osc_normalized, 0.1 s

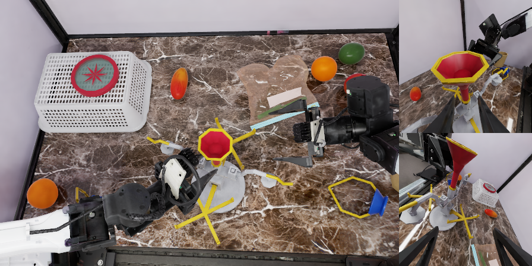R 267 -117 225, 1 95 -30, 93 10 36, 94. L 187 34 255, 64 -73 -23, -75 -66 -2, 39. Camera -6 -5 850, 41 8 -91, 4 -100 -7

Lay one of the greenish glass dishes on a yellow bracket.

[-0.002, -0.100, 0.044, -0.002, 0.037, -0.148, -1.00, 0.043, 0.061, 0.045, 0.079, -0.042, 0.030, 0.17]
